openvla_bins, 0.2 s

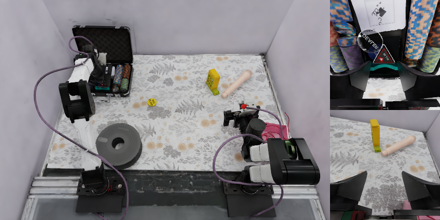R 327 2 980, -11 -76 63, 99 -16 -3, 91. L -335 -142 1138, 4 14 99, 100 7 -5, 70. Camera 943, -2 -51 -86

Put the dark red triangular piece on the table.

128 128 128 128 128 128 254 128 129 129 128 128 128 197
